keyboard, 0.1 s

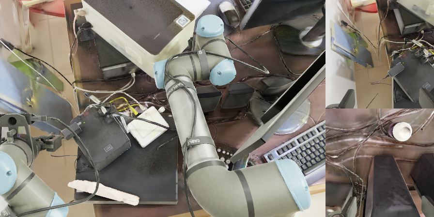R 137 1298 533, 2 99 -17, 99 0 12, 88. L -329 1017 277, -5 87 49, 100 3 4, 87. Camera 1462, 0 94 33, 100 0 0

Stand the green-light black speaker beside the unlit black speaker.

R> r19 w3
